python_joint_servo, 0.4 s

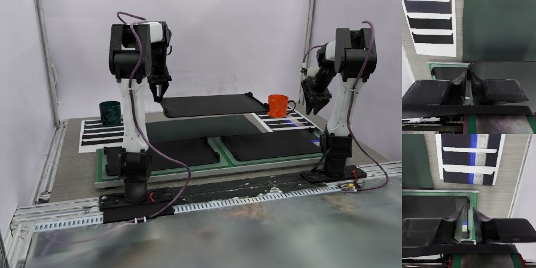R joints -19 75 55 -40 -12 -15, 291 -378 118, 54 4 -84, 1 -100 -4, 24. L joints -21 93 90 -60 -11 -21, 348 193 197, 50 1 -87, 4 -100 0, 10. Camera -914 343 565, 90 -22 -38, -24 -97 0
right.servo_j([-0.340, 1.306, 0.967, -0.696, -0.213, -0.269])
right.gripper.move(0.024)
left.servo_j([-0.365, 1.623, 1.576, -1.043, -0.198, -0.360])
left.gripper.move(0.010)

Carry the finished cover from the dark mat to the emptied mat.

right.servo_j([-0.326, 1.329, 1.069, -0.843, -0.223, -0.445])
right.gripper.move(0.061)
left.servo_j([-0.319, 1.823, 1.747, -0.975, -0.148, -0.299])
left.gripper.move(0.000)
